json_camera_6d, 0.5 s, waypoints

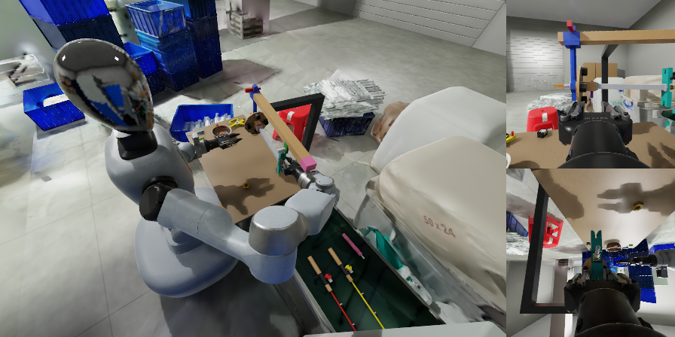R 137 -45 911, -33 -46 82, -94 26 -23, 28. L -77 -174 1096, 93 -29 22, 37 71 -60, 40. Camera 1304, 0 -65 -76
{"right": {"position": [0.137, -0.045, 0.911], "rotation": [0.110, 0.850, 0.515, -0.936, 0.262, -0.234], "gripper": 0.028}, "left": {"position": [-0.077, -0.174, 1.096], "rotation": [-0.021, -0.637, -0.770, 0.367, 0.712, -0.599], "gripper": 0.040}}

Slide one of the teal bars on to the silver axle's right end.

{"right": {"position": [0.135, -0.047, 0.910], "rotation": [0.119, 0.843, 0.524, -0.931, 0.278, -0.237], "gripper": 0.044}, "left": {"position": [-0.077, -0.174, 1.096], "rotation": [-0.019, -0.637, -0.771, 0.372, 0.711, -0.597], "gripper": 0.040}}
